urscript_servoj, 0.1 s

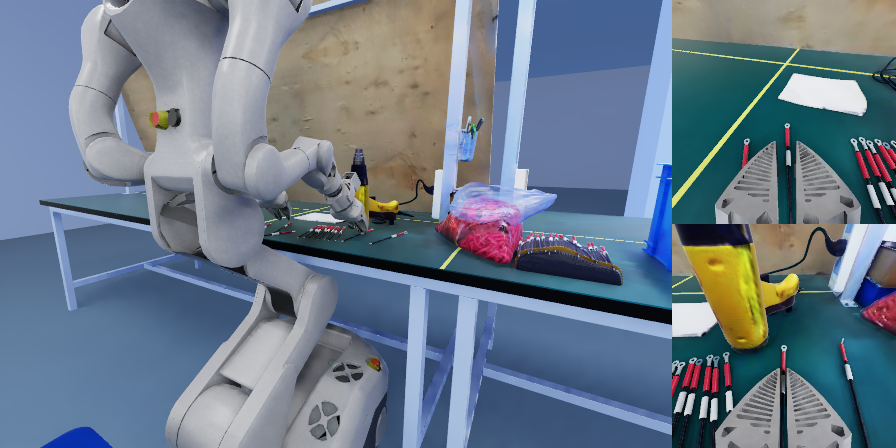R joints -106 3 -13 -126 4 -53 -18, 512 -139 17, 77 -2 -64, -3 -100 0, 6. L joints 110 -5 20 -129 -16 46 48, 467 169 40, 72 26 -64, 33 -94 0, 27. Camera -435 -601 253, 84 50 -20, 51 -86 0
servoj([-1.8511, 0.0458, -0.2327, -2.1932, 0.0759, -0.9275, -0.3156]) # right
rq_move(242) # right
servoj([1.9263, -0.0906, 0.3483, -2.2519, -0.2781, 0.8106, 0.8379]) # left
rq_move(199) # left

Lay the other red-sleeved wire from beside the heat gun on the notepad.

servoj([-1.8520, 0.0453, -0.2327, -2.1931, 0.0765, -0.9254, -0.3147]) # right
rq_move(255) # right
servoj([1.9189, -0.0922, 0.3382, -2.2461, -0.2833, 0.8222, 0.8247]) # left
rq_move(216) # left
